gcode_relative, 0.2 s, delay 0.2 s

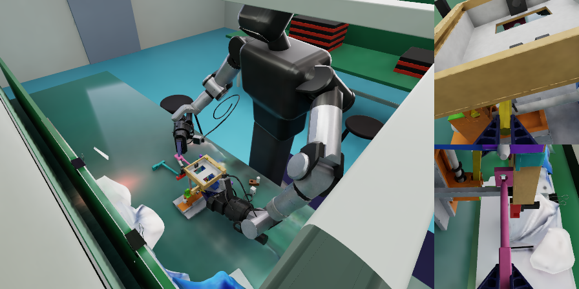R 393 -140 125, 39 92 -1, 0 1 100, 10. L 380 70 84, 26 -94 -21, -93 -18 -32, 11. Camera 644 618 871, -39 -65 -65, -86 51 0

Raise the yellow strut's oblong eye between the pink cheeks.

T1 G91 G1 X0.0 Y0.0 Z0.0 A0.0 B0.0 C0.0 S0.0
T2 G91 G1 X0.7 Y-0.1 Z2.6 A-0.7 B4.1 C-0.8 S0.0
